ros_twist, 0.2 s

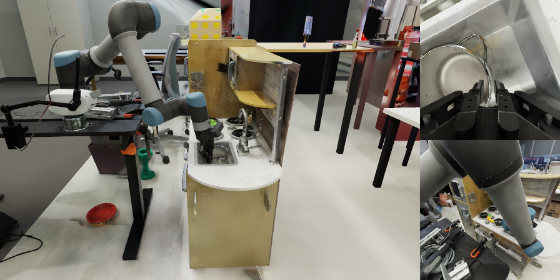R 658 -232 51, 20 6 -98, -35 -93 -13, 19. Camera 637 -1316 612, 2 92 -40, 100 -2 0

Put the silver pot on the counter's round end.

twist: {linear: {x: 0.003, y: -0.002, z: 0.001}, angular: {x: -0.01, y: -0.01, z: 0.00}}
gripper: {position: 0.000}
